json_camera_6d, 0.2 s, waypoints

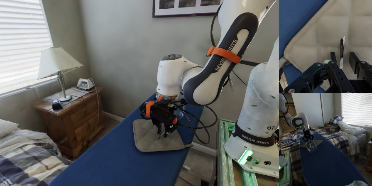R 106 181 616, -1 88 47, -78 -30 54, 30. Camera 435, -2 -90 -43
{"arm": {"position": [0.106, 0.181, 0.616], "rotation": [-0.621, 0.366, -0.693, -0.784, -0.303, 0.542], "gripper": 0.030}}

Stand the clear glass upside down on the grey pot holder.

{"arm": {"position": [0.111, 0.143, 0.603], "rotation": [-0.601, 0.249, -0.759, -0.795, -0.290, 0.534], "gripper": 0.034}}
